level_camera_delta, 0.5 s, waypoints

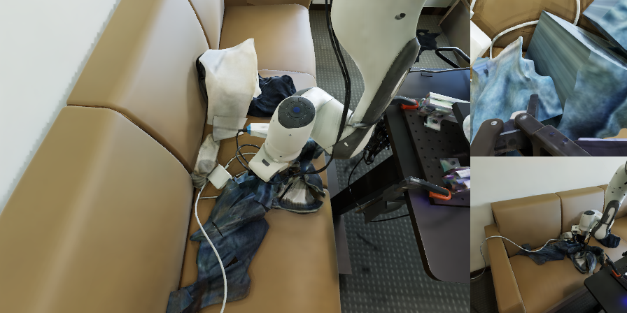R 110 673 256, 1 100 -1, 100 -1 -4, 89. Camera 789, -1 89 45, 100 1 0

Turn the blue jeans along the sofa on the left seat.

R501496503501500499501
